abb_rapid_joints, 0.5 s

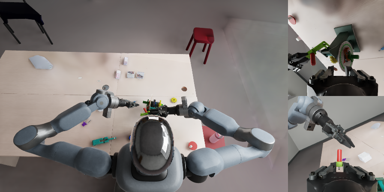R joints 9 20 -61 113 83 -8 -41, 357 -11 269, 2 97 -23, 91 -11 -40, 16. L joints -29 -16 58 -126 51 -42 20, 412 74 270, 33 -64 -69, 54 73 -42, 28. Camera -116 27 1247, 52 0 -85, 2 -100 1
T_ROB_R: MoveAbsJ [9.1,19.6,-61.0,113.3,83.3,-7.9,-41.1], vmax, fine, tool0;
T_ROB_R: g_MoveTo 15.7;
T_ROB_L: MoveAbsJ [-28.9,-15.8,58.0,-126.2,51.3,-41.5,19.8], vmax, fine, tool0;
T_ROB_L: g_MoveTo 27.9;

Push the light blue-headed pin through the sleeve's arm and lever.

T_ROB_R: g_MoveTo 0.0;
T_ROB_L: MoveAbsJ [-23.3,-19.2,61.0,-117.0,75.3,-41.0,2.3], vmax, fine, tool0;
T_ROB_L: g_MoveTo 29.1;
